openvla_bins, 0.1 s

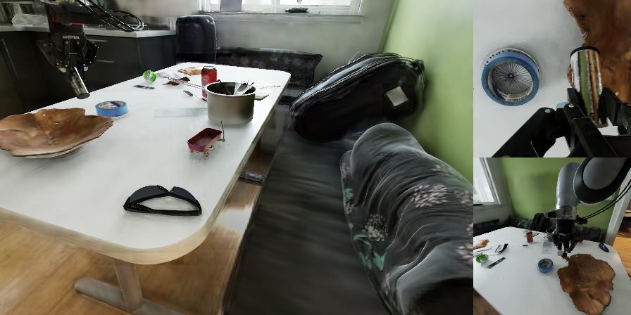R -443 -222 670, -18 83 52, -59 33 -74, 32. Camera 309, 4 -86 -50

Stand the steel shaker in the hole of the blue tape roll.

131 125 136 137 122 137 0
